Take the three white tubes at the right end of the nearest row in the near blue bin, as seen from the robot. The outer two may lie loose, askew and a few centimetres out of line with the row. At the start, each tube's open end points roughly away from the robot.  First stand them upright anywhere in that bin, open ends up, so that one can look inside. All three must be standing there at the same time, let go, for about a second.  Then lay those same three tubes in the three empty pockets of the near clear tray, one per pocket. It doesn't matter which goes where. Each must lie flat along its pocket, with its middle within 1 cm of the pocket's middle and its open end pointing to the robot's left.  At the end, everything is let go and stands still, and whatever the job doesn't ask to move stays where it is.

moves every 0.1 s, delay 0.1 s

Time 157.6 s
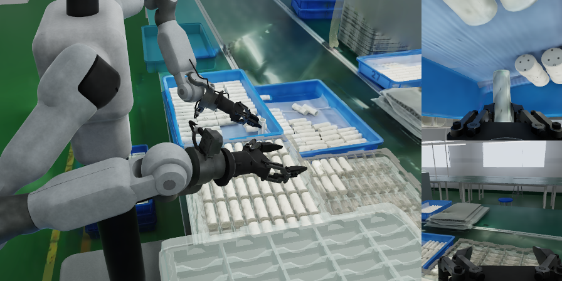C534 R550636433586524545546502411090e396636379 L549700566588543481522498598025e453597622

L499500501500499500515
L500500500500500500512
hold
hold
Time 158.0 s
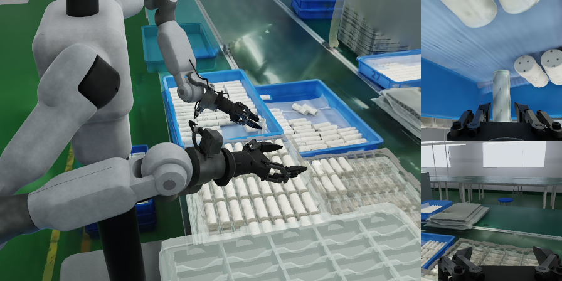C534 R550636433586524545546502411090e396636379 L549700566588544482521498598038e452597623

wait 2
L493497501500500502500
L487494503501499505500
L481493502501498509500
L478492499500498512500
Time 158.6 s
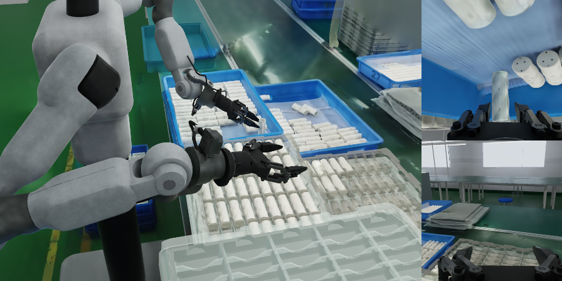C534 R550636433586524545546502411090e396636379 L546699567586549483520498598038e449594624

L477493496500498514500e477484508
L477495494501499516500e482485506
L479496492501498516500
L481496491501498516500
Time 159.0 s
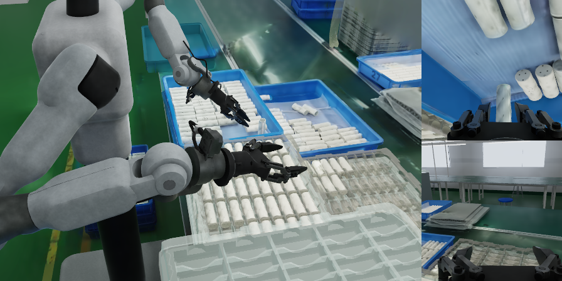C534 R550636433586524545546502411090e396636379 L536698567573567487517500599038e442587627

L480497491501498517500
L482496492501498517500
L482496492502499516500
L482497493502499516500
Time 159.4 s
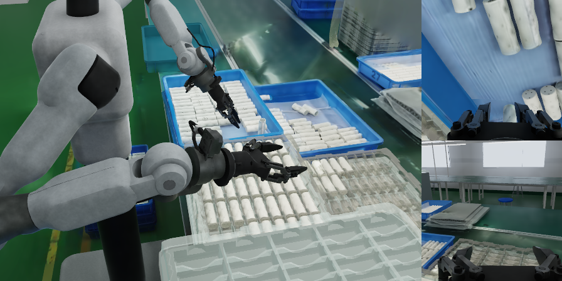C534 R550636433586524545546502411090e396636379 L527699565553584491513502599038e443581626

L481498493502498517500
L482497494502498517500
L484497495502498516500
L484498496502498516500
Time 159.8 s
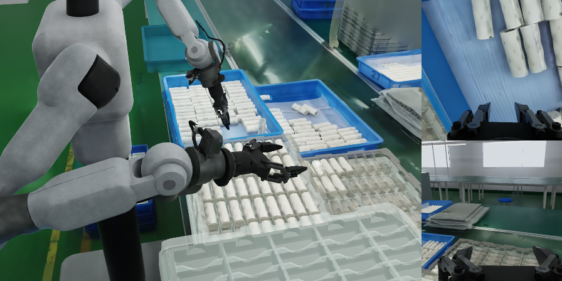C534 R550636433586524545546502411090e396636379 L517698562530595495509503600038e449576623

L483499496502498517500
L484499497503498517500
L485499497503498516500
L484499497502498516500
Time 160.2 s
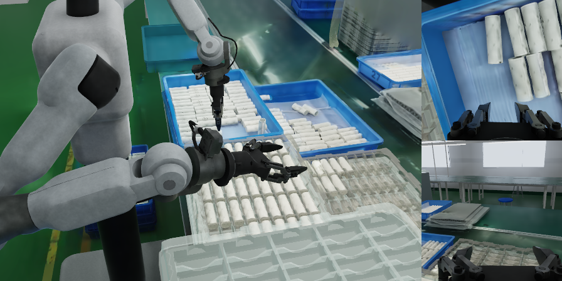C534 R550636433586524545546502411090e396636379 L508698560504600498505502600038e458571618

L492499500502499509500e518486484
L495499501502499507500e518485483
L488500499501498510500
L490500499502498510500
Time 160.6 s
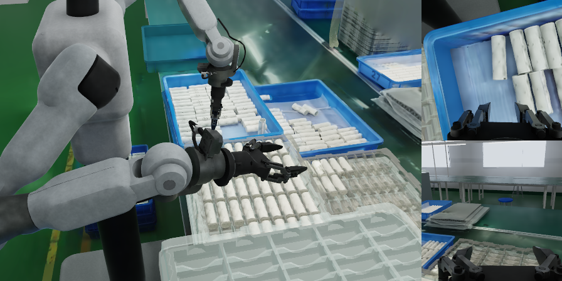C534 R550636433586524545546502411090e396636379 L503698558487599500503501600038e466567612

L495500501502499506500
L496501500501500505500
L493502500501499506500e512490486
L494501500501499506500e513489484
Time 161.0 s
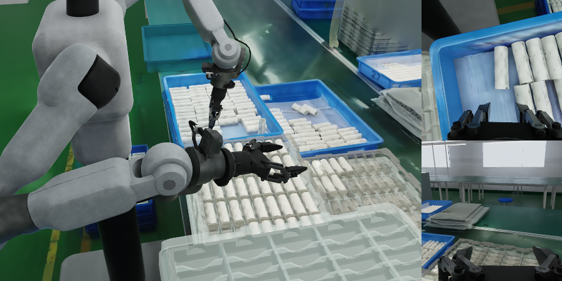C534 R550636433586524545546502411090e396636379 L500698557478597501501500600038e470565608

L495499502501499505500
L497500501501499503500
L496500500501499503500
L495500500501499505500e510493487
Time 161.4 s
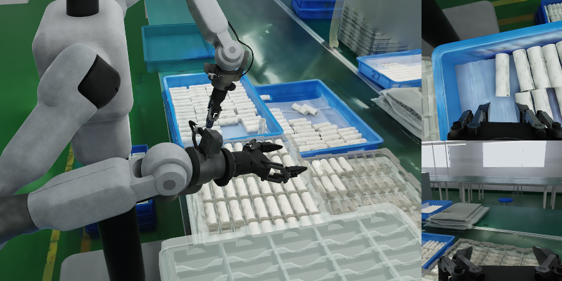C534 R550636433586524545546502411090e396636379 L498698557471596501500499600038e474563603

L497501501500500503500e508494489
L502500502
L501500502
hold
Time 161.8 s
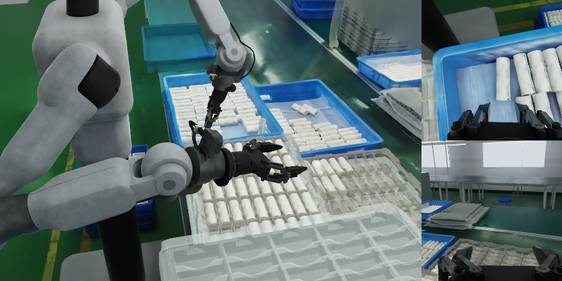C534 R550636433586524545546502411090e396636379 L497698557468595501500499600038e477562600

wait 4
L494506500500500502500
L489513501501500504500
L484518500501500506500
L485518500500500505500
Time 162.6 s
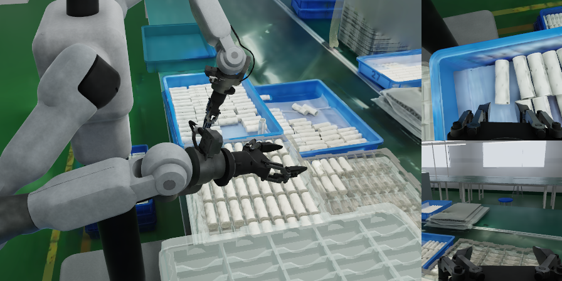C534 R550636433586524545546502411090e396636379 L495701557465594502500498600038e478563600

L490513500500500503500
L492511500e508502492
L493510500500500502500e509500490
L493509502
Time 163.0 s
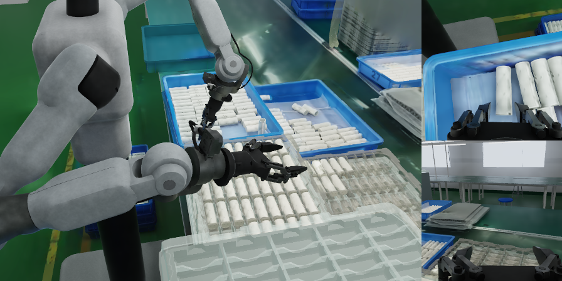C534 R550636433586524545546502411090e396636379 L491706557461592501500498600038e481566598

L495508501
L496506500
L497505500e505499493
L497506500e506498491
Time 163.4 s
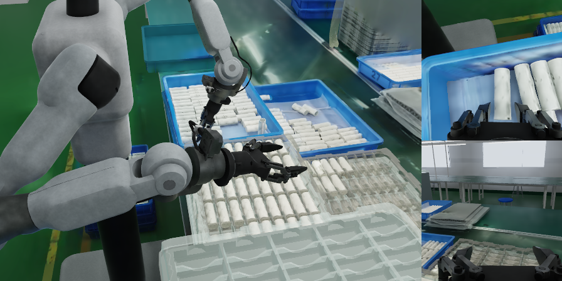C534 R550636433586524545546502411090e396636379 L489709557460592501500498600038e482567596

L497505501
L498504501
L498504500
L497504499
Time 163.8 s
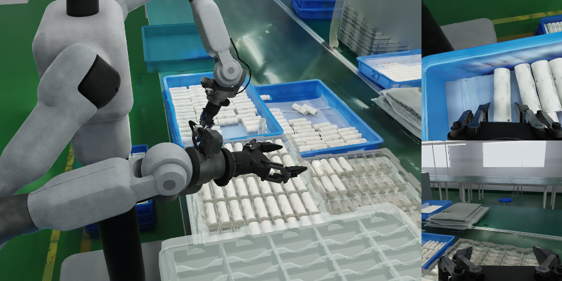C534 R550636433586524545546502411090e396636379 L489710558461592502500498600038e484567594

L498503499500500501479e505498493
L498502500500500501479e505497493
L500501501500500500485
L500500501500500500493
